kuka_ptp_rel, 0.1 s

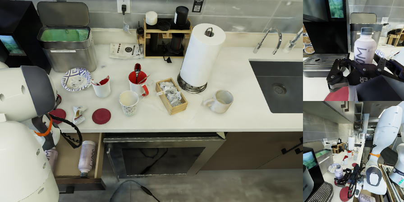R joints 12 29 24 -140 -147 99 -18, 572 262 282, 100 2 -7, 2 -100 0, 88. Camera 13 -203 1047, 56 -3 -82, 2 -100 5

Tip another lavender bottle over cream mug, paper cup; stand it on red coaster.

PTP_REL {A1 0.05, A2 0.06, A3 -0.02, A4 0.04, A5 0.02, A6 -0.05, A7 0.01}
GRIP(88.1)
